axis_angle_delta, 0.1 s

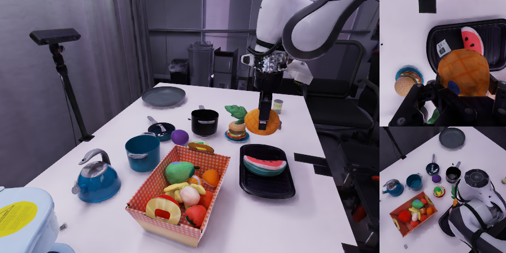R 472 -135 161, -4 0 -100, 0 100 0, 75. Camera 505 507 494, 26 -83 -50, -95 -30 -1

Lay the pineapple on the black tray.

position: -2.2 -2.2 -6.1; rotation: 0.04 -0.47 0.88 5.2; gripper: 3.4
